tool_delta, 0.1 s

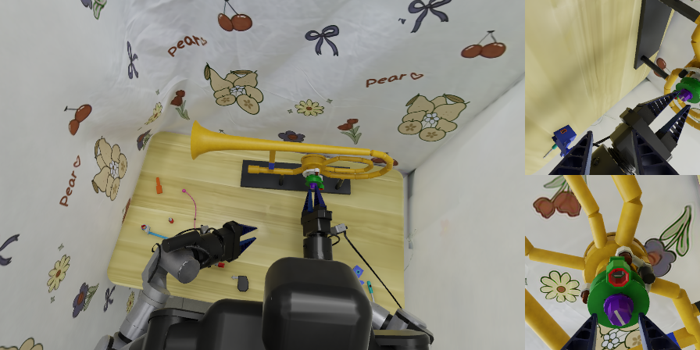R 181 1115 451, 6 0 100, -46 89 3, 34. L -12 1129 311, 67 59 45, 8 -66 75, 33. Camera 1292, 1 91 41, 100 -1 0

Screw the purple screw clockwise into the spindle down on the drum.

R499501499500500455500 L500500500500500500501
